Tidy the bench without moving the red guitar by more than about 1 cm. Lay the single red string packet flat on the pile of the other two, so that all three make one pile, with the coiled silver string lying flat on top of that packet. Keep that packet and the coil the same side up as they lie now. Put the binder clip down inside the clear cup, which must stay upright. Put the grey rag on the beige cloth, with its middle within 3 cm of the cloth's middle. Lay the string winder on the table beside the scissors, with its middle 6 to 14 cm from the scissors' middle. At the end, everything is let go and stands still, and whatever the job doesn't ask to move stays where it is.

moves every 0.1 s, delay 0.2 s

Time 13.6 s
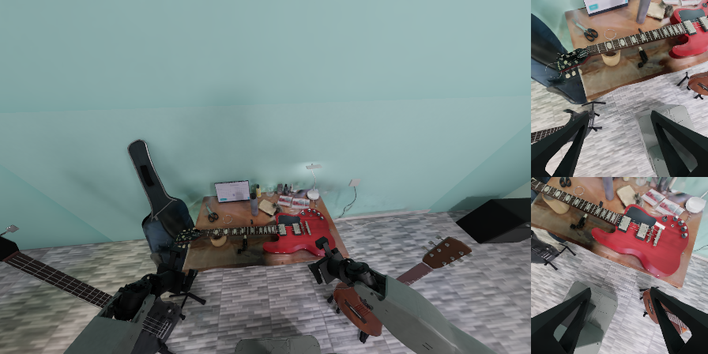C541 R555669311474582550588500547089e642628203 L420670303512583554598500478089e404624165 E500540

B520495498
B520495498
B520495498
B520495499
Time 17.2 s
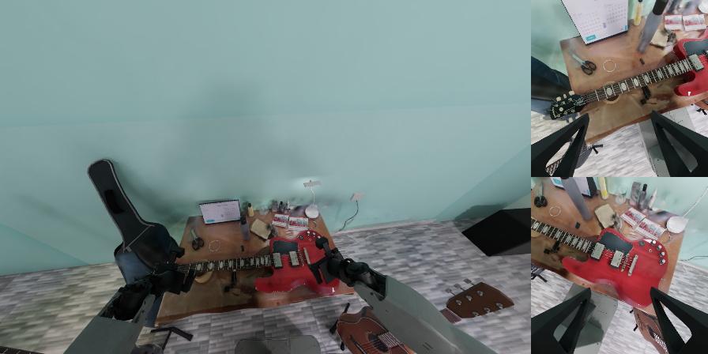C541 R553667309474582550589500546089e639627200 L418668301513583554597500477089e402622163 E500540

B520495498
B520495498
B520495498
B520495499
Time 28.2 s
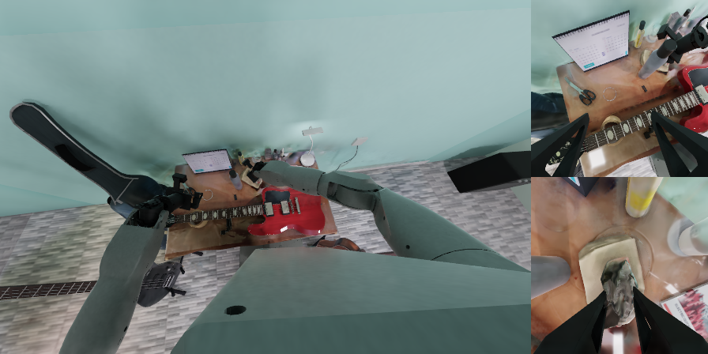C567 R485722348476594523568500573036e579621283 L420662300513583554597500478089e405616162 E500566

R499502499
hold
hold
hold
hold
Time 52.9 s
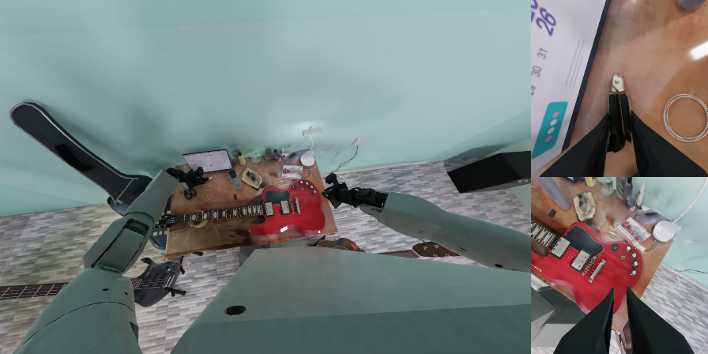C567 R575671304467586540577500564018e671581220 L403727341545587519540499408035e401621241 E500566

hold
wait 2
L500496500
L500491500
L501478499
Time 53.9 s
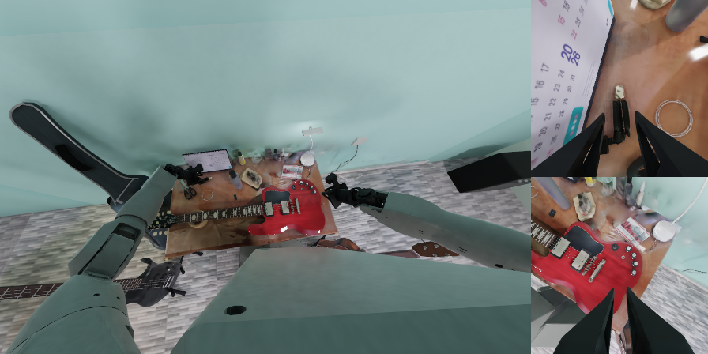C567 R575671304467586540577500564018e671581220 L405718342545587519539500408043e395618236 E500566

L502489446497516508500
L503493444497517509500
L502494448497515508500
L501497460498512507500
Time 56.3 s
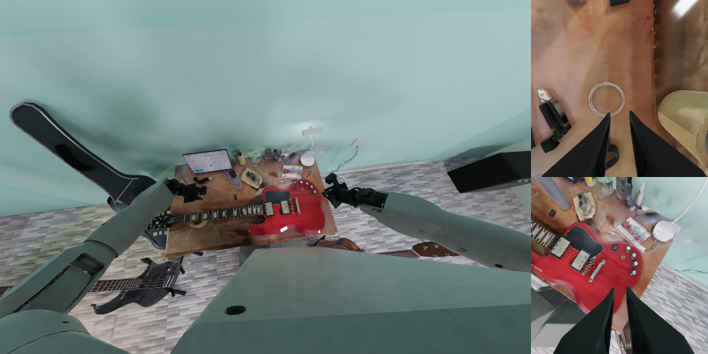C567 R575671304467586540577500564018e671581220 L409719311532595501506499400027e382609219 E500566

L505515501
L503511501
L502508501
L502506500
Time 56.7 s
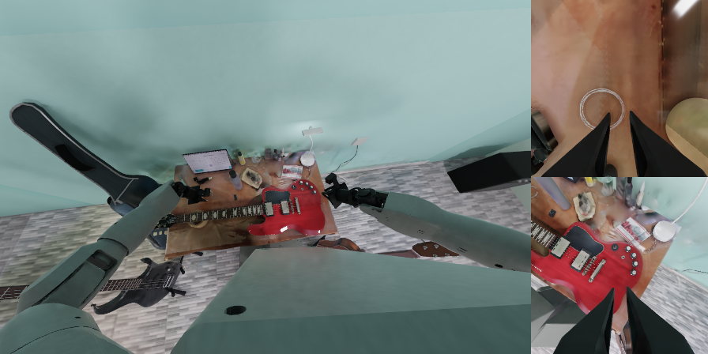C567 R575671304467586540577500564018e671581220 L411726310533594501506499400027e386613220 E500566

L502505500
L502505500
L501504500
L501502500
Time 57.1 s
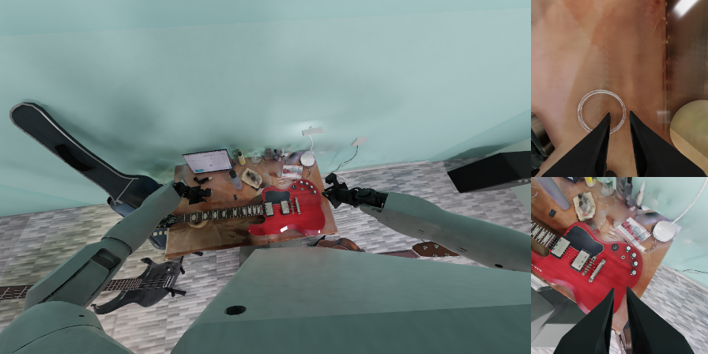C567 R575671304467586540577500564018e671581220 L412727311533594501506499400027e387614221 E500566

L501502499
L501502499
L501502499
L501501499
L501501499
L501502499
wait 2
L501503500
L501504500
L501504499
L501504500
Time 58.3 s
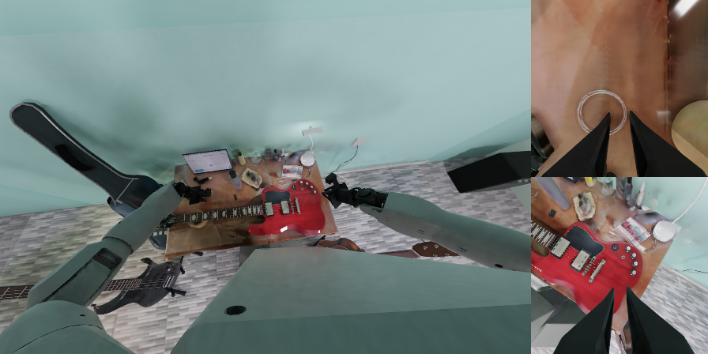C567 R575671304467586540577500564018e671581220 L412728311533594501506499400027e387614221 E500566

L501503501
L501503501
L501503501
L501502501
L501502501
L501502501
L501502502
L501502502
L501502501
L501502501
L501503501
L501503501
L500504500
L501505501
L501505501
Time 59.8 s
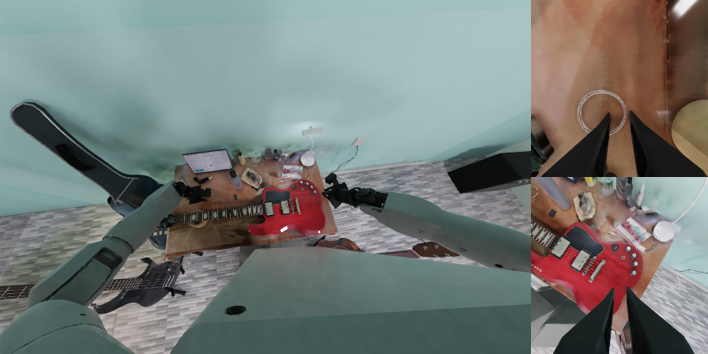C567 R575671304467586540577500564018e671581220 L412728311533594500505498400027e387614221 E500566

L501505501
L501504503
L501504503
L500504503
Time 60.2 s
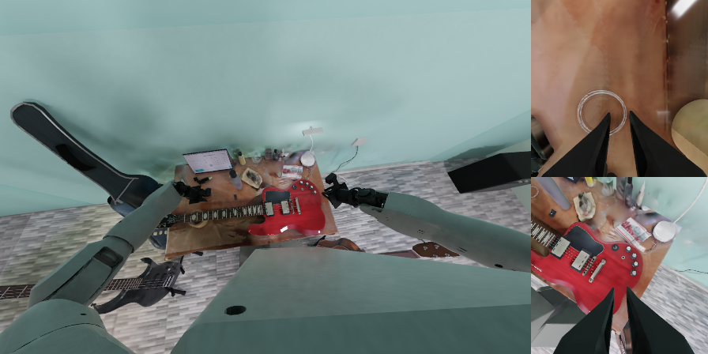C567 R575671304467586540577500564018e671581220 L412728311534594500505498400027e388614222 E500566

L500504502
L501504503
L501504503
L500504503
L501504503
L501504503
L500504502
L500505502
L501504503
L501503503502498501473
L501503503502498501473
L500502498500500500486
L500503494
L500503494
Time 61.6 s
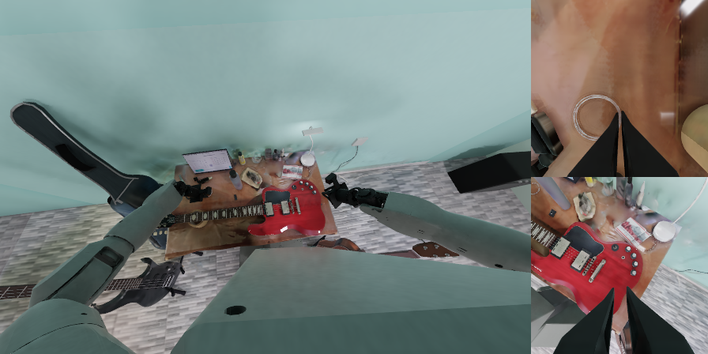C567 R575671304467586540577500564018e671581220 L412728314533594505507502400004e388615222 E500566

L499503494
L499498495
L499493495
L499480498
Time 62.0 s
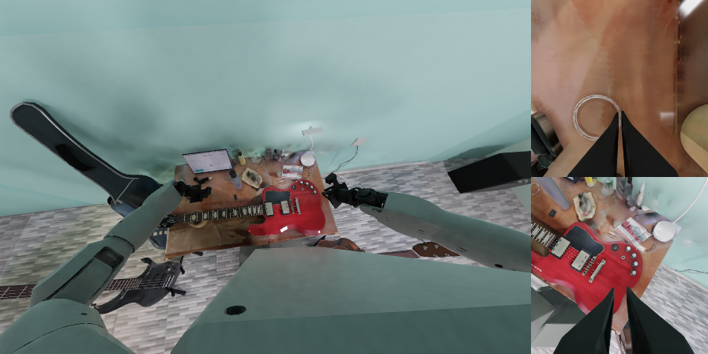C567 R575671304467586540577500564018e671581220 L412728314533594504507502400004e388614221 E500566

L498468501
L505463503
L512466503
L532471496
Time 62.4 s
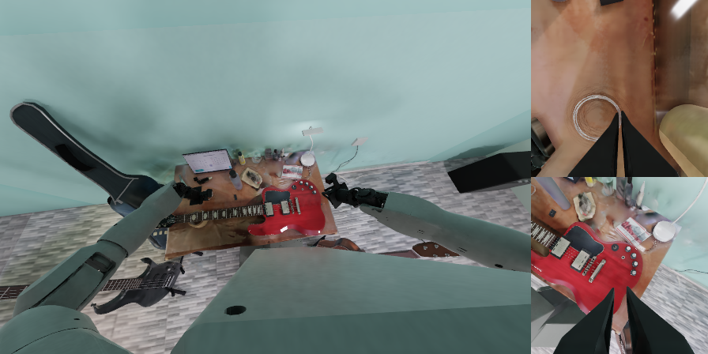C567 R575671304467586540577500564018e671581220 L415723308533594500506498400004e385612218 E500566

L546474493
L558475488
L561476484
L562473486
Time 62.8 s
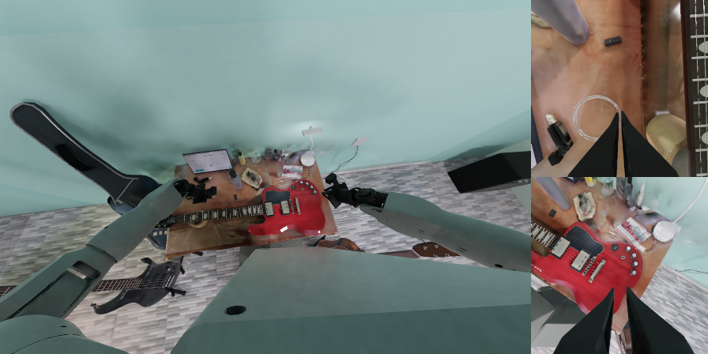C567 R575671304467586540577500564018e671581220 L427711307532595501507499400004e381608215 E500566

L562472489
L564472495
L565472500
L563469515
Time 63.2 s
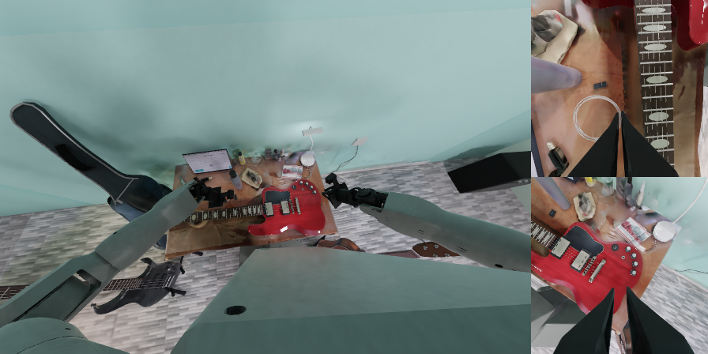C567 R575671304467586540577500564018e671581220 L451703300532595500507498400004e383610213 E500566

L561465530503500498497
L559467546504500499497
L558472550504500499497
L561486549503500499497e549529543
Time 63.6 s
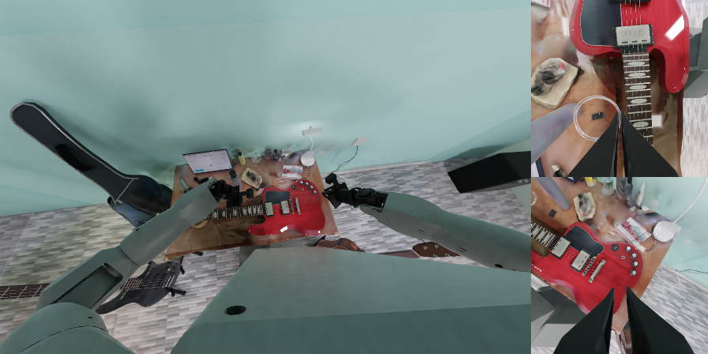C567 R575671304467586540577500564018e671581220 L475694301532595498506496400004e391618220 E500566

L561500547503499499497e555529539
L562512544e560527537
L565519541e564524538
L568520545e569521540
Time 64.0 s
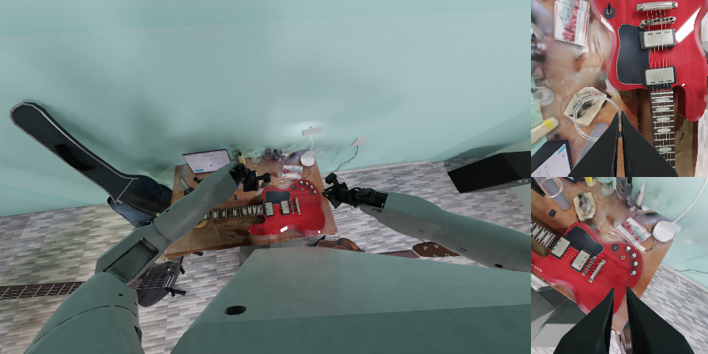C567 R575671304467586540577500564018e671581220 L494691318532595501506499400004e407627235 E500566

L570521548e573516541
L572519551e577512542
L575520552e582507542
L572520550e581502540
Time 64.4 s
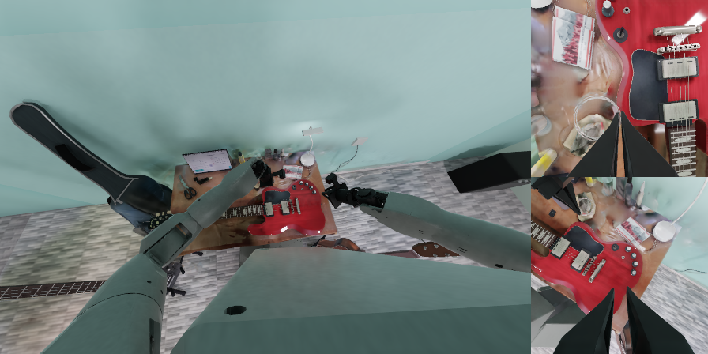C567 R575671304467586540577500564018e671581220 L514700328532595499506497400004e427634245 E500566

L571520546e581497538
L563520541e575494533
L555520537e568491529
L541521529e555491523
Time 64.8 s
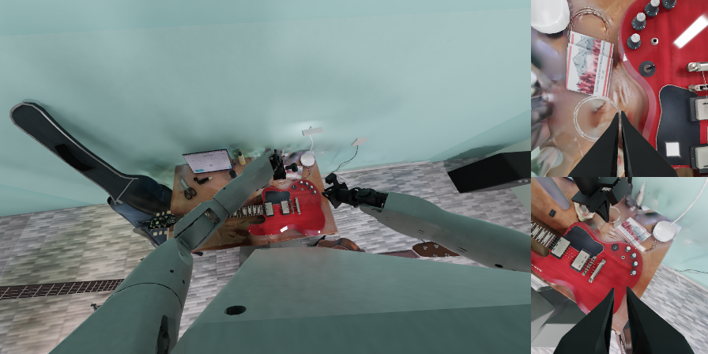C567 R575671304467586540577500564018e671581220 L532708340532595499507497400004e448636256 E500566

L528521521e542492516
L514514513
L503507510
L497502510
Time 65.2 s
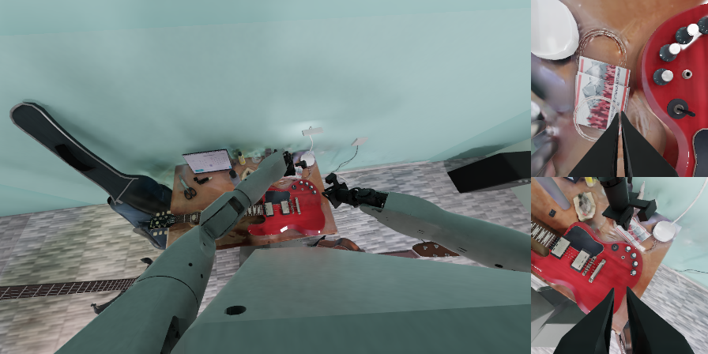C567 R575671304467586540577500564018e671581220 L546716348533594500506498400004e467633263 E500566

L496500509
L498498508
L497498508
L497498508
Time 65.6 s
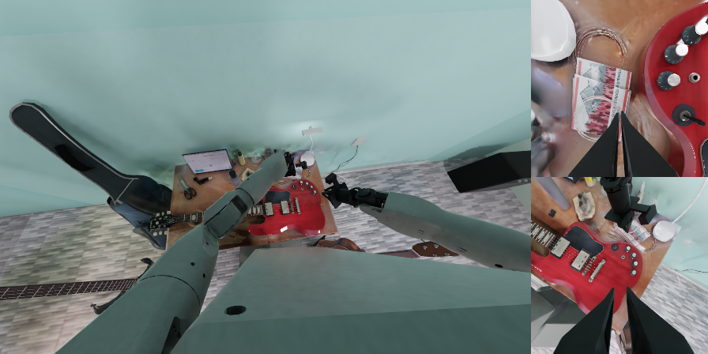C567 R575671304467586540577500564018e671581220 L547719348532595500506498400004e469633264 E500566

L497497508
L498499505
L499499504
L500499503
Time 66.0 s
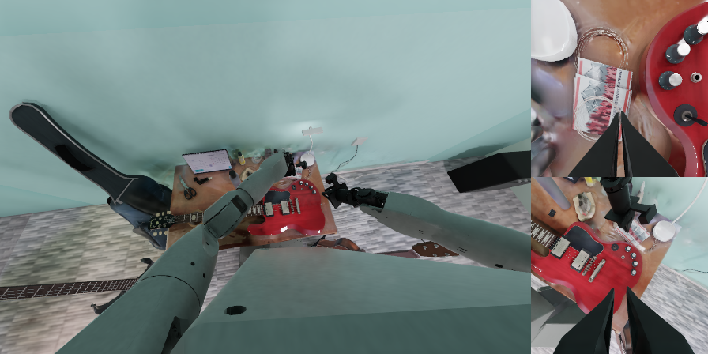C567 R575671304467586540577500564018e671581220 L546718349532595500506498400003e469633264 E500566

hold
hold
hold
hold
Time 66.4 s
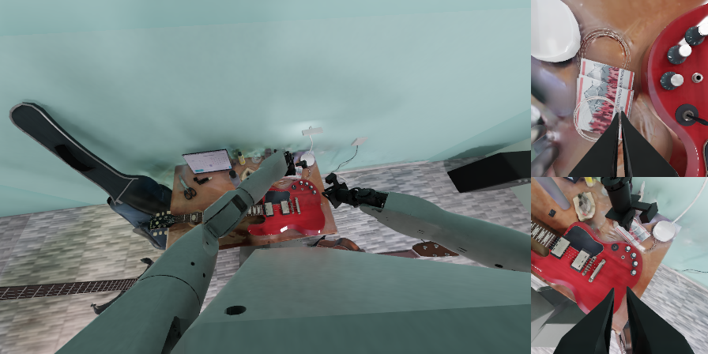C567 R575671304467586540577500564018e671581220 L547718350533595501506499400003e469632265 E500566

L501505500
L502510500
L503513500
L506513499
L507509499
L505507500
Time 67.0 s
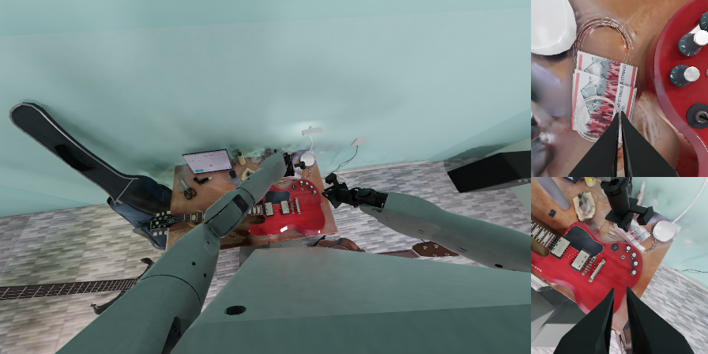C567 R575671304467586540577500564018e671581220 L545722350532595501506499400003e471632265 E500566

L502504500
L501502501
L502500500
L502500500
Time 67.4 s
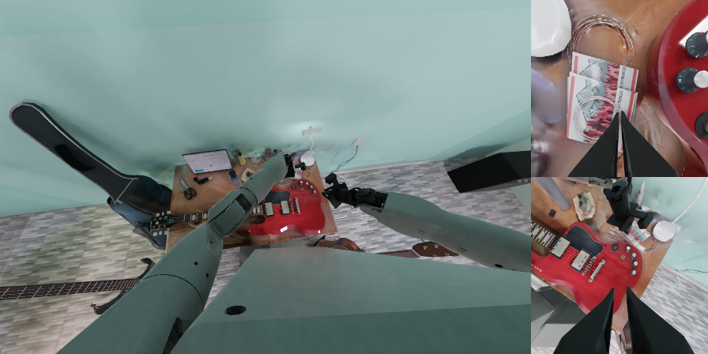C567 R575671304467586540577500564018e671581220 L546724350532595501506499400003e473632265 E500566

L502500500
L502501500
L502500500
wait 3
L500501500500500500514
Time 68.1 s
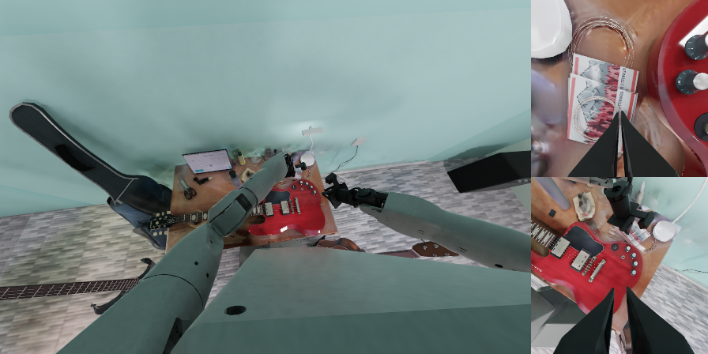C567 R575671304467586540577500564018e671581220 L547724350532595501506499400003e473632265 E500566

L500501500500500500509
L500501500500500500507
hold
hold
hold
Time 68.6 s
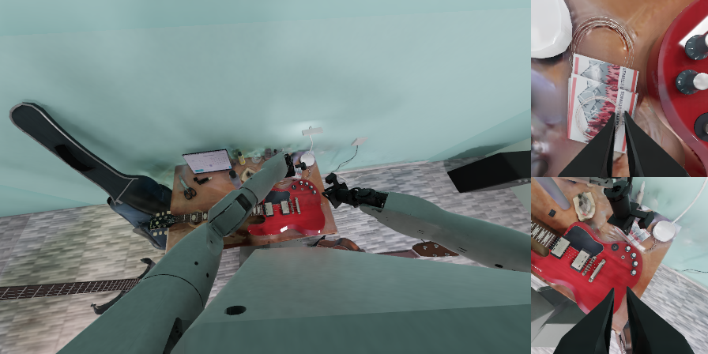C567 R575671304467586540577500564018e671581220 L547724350532595501506499400013e473632265 E500566

L500496500
L500492500
L499479500
L497470499
L486470495500498499500
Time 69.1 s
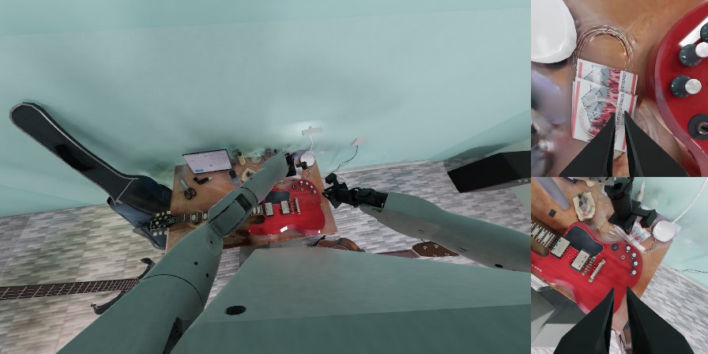C567 R575671304467586540577500564018e671581220 L548721350533594501506499400012e472632265 E500566

L478475490500497498500
L463483478500494497500
L452493465498492497500
L441498456497490497500
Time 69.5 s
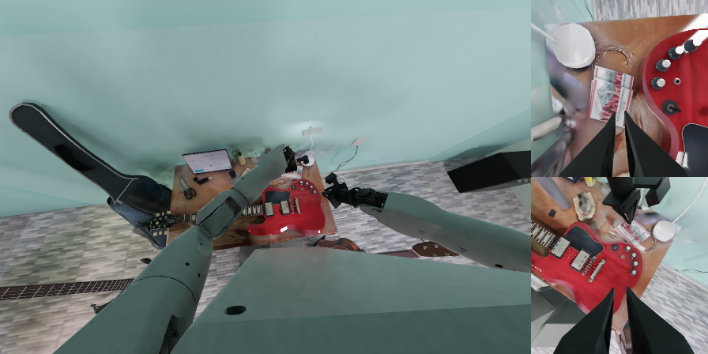C567 R575671304467586540577500564018e671581220 L545705350536593505509501400012e461634261 E500566

L438496454497489496500
L437492455498489495500
L437490454499489495500e447507433
L434493453498484494500e455506422
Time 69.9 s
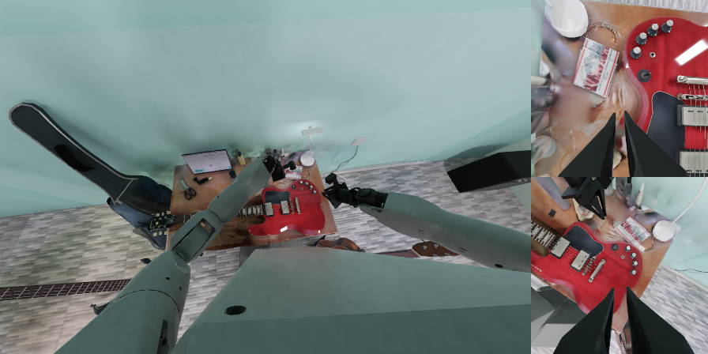C567 R575671304467586540577500564018e671581220 L526701336541591507523497403012e441639244 E500566

L429495451497478493500e463504410
L423498449496472491500e473502397
L414499446496466490500e482499385
L407501445495462489500e491496379
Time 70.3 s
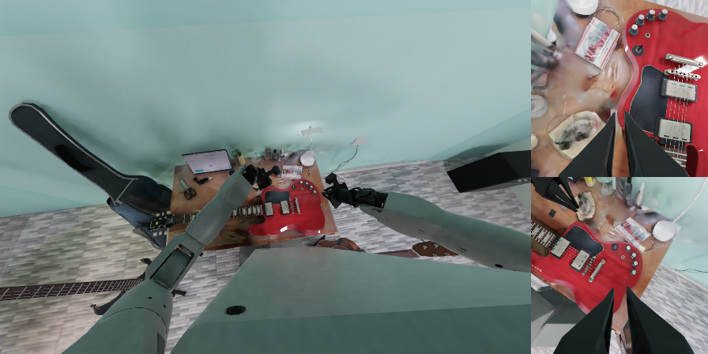C567 R575671304467586540577500564018e671581220 L508697325545588513538495407012e429641224 E500566

L399502443495459489500e500492374
L397503444495458489500e506489377
L398504445495458490500e513487382
L407504449494461491500e520488395
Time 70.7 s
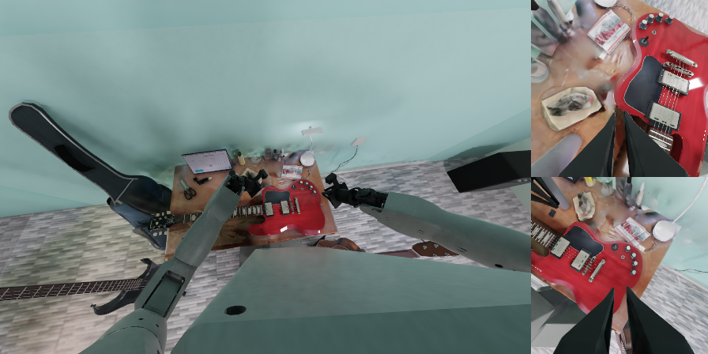C567 R575671304467586540577500564018e671581220 L495696318549584522556489418012e428641205 E500566

L416505454494463492500e525489408
L427507461493463495500e536493422
L441508467492464497500e547497437
L457509474490464498500e562502453
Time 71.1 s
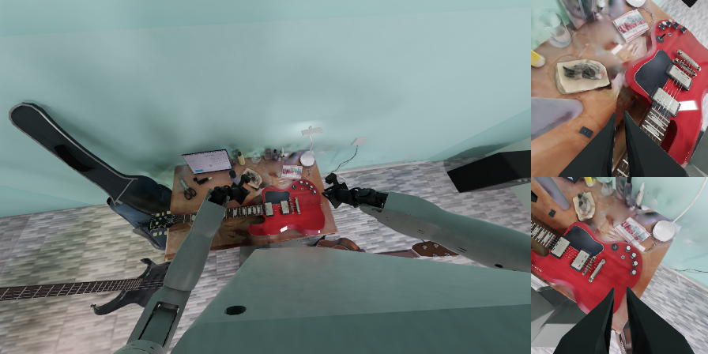C567 R575671304467586540577500564018e671581220 L477696311547582533575483436012e433640187 E500566

L475509482489466498500e588507470
L486510487488467498500e673507507
L488503499493474499500e651506516
Re500501500 L488503498493477499500e625503515
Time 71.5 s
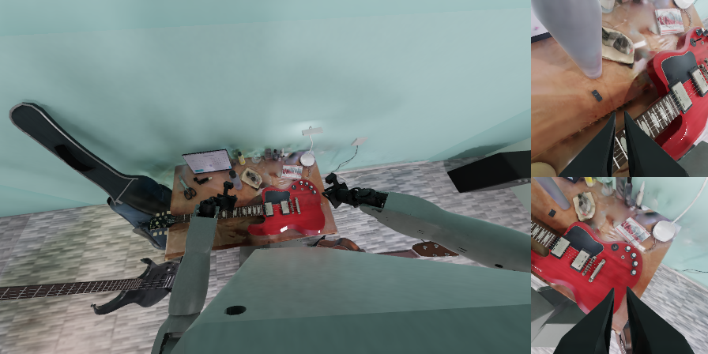C567 R575671304467586540577500564018e671581220 L463699302535585540591478466012e449640173 E500566

L487506496492476499500e624499522
L493507493493480498500e605497519
L497506492494484498500e584496516
L500505493495488498500e563495513
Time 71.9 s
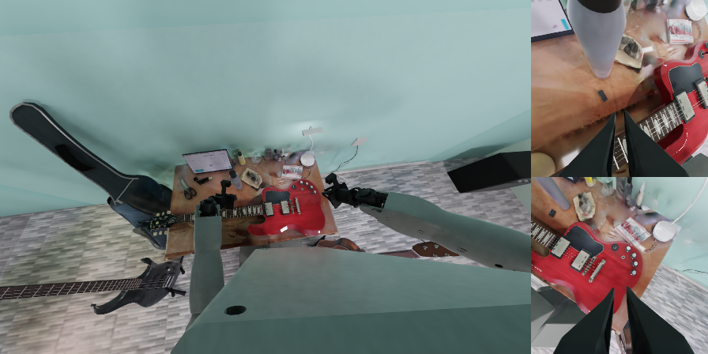C567 R575671304467586540577500564018e671581220 L460698304530586543595478478012e470642176 E500566

L503504494496492498500e543496509
L505502498498496498500e522498505
L504500501
hold
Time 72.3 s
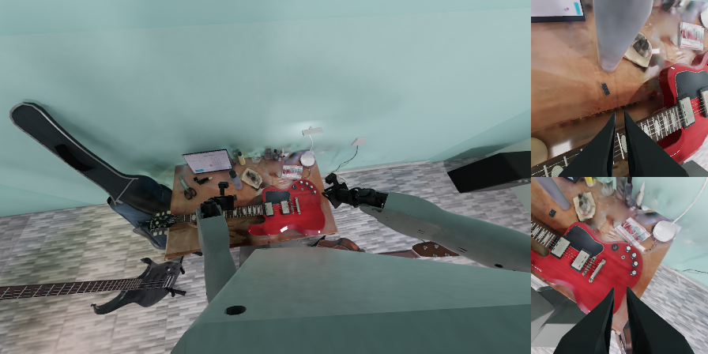C567 R575671304467586540577500564018e671581220 L460700302526587542597476491012e487641180 E500566

hold
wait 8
L500500500e499501499
L499500502501500501500e496502498
L497498505503500501500e491502497
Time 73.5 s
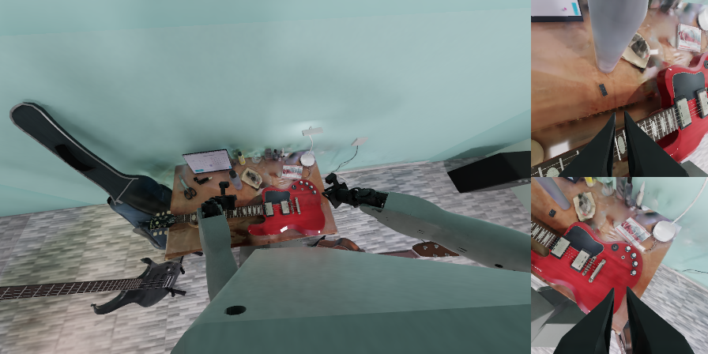C567 R575671304467586540577500564018e671581220 L460699302526587542596475491012e488641180 E500566

L494497507504499501500e486503496
L493496509505499501500e482503495
L494495510505499501500e479503494
L492494510505498502500e475503494
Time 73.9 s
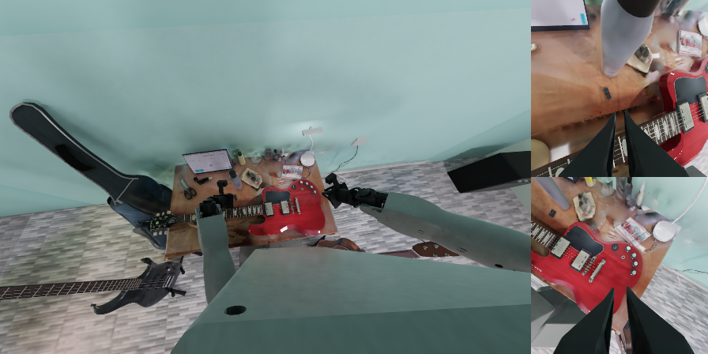C567 R575671304467586540577500564018e671581220 L458697305524586546597477492012e485642180 E500566

L491494509505498502500e472502492
L491494509505498501500e469502492
L490495508505497500500e467501492
L490495507504496500500e465500492
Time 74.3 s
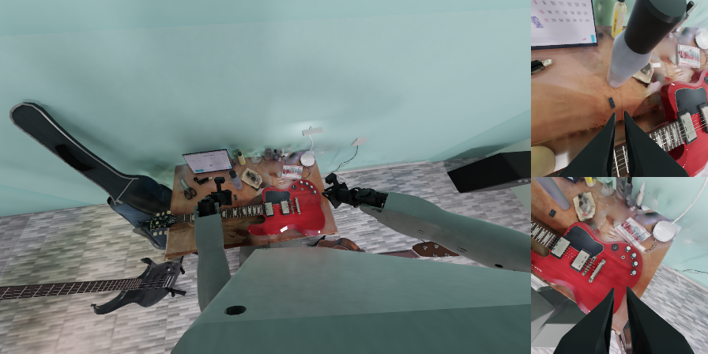C567 R575671304467586540577500564018e671581220 L455694310521582553598479494012e476642178 E500566

L491496504503496500500e463499492
L491497502502496500500e462498492
L491499499500495500500e462496493
L491502497499495499500e462495494
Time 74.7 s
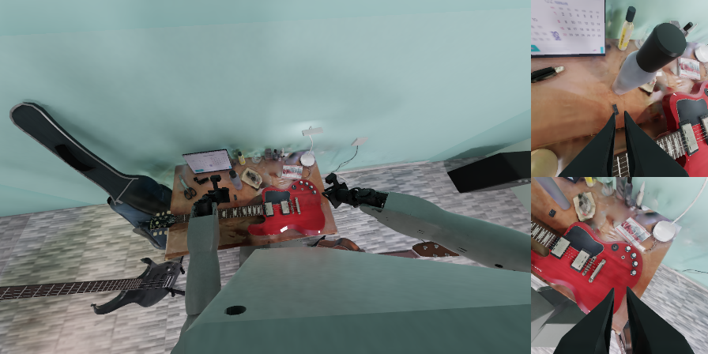C567 R575671304467586540577500564018e671581220 L452691313518579559598478499012e462642175 E500566

L492503495498496499500e462494495
L491505492496495499500e463493495
L492507489495495499500e465492496
L494508487494496499500e467492496
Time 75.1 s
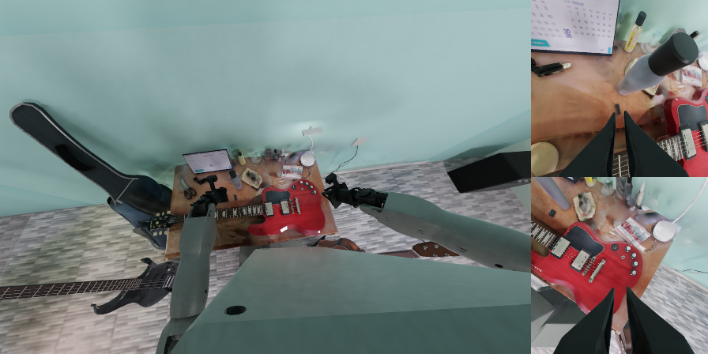C567 R575671304467586540577500564018e671581220 L449691312515580558597476507012e448640172 E500566

L493509485493496500500e468491497
L494509485493496500500e470491498
L494509485493497500500e473491498
L495509485493497500500e477492498
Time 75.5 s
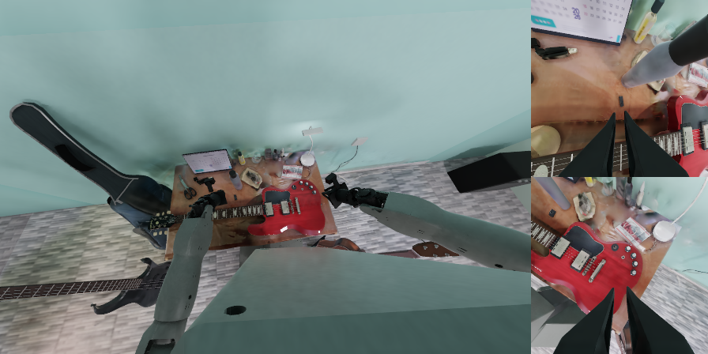C567 R575671304467586540577500564018e671581220 L446694308513584552596475516012e436637171 E500566

L495508485494497500500e481493498
L497507487495498500500e485494498
L498506489496499500500e489496498
L499505494e493498499
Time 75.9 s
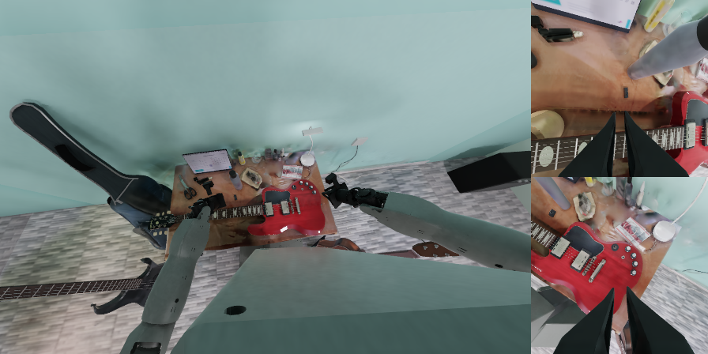C567 R575671304467586540577500564018e671581220 L445696302511589545594476523012e428634171 E500566

L500503497e497500499
L501503498
L502503497
L501503498
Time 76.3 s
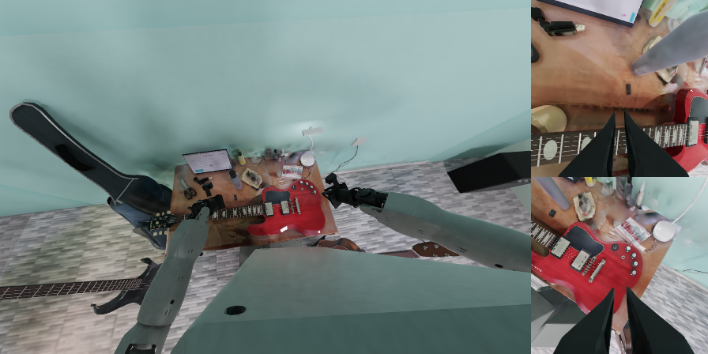C567 R575671304467586540577500564018e671581220 L444697301511590543594477524012e425633170 E500566

L501503498
L501502499
L500502499
L500502499
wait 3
L501505502499499501540
L503508503498499502540
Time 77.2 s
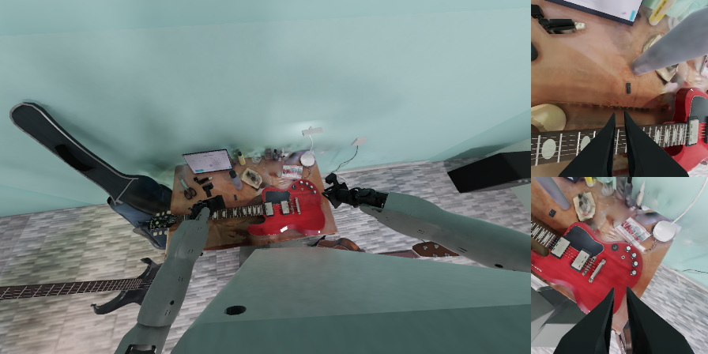C567 R575671304467586540577500564018e671581220 L444697300511590543594477524012e425633170 E500566

L506517507495498503540e494506521
L508525512493497504532e495510530
L506527518493497505521
L499527521493496508508
